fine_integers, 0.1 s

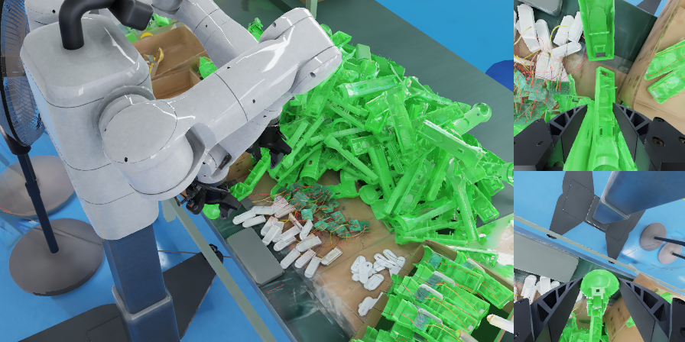R 189 -12 97, 7 18 -98, -45 88 13, 53. L 386 68 79, 5 5 -100, -34 94 3, 51. Camera -205 -829 1141, 37 59 -71, 85 -53 0
18886,-1232,9700,-6897,29409,2468,5315,38555,6843,7924,-5232,30395,677,5106

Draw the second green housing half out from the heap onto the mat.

18879,-1212,9708,-6908,29418,2464,1260,38564,6839,7922,-5236,30395,684,5162
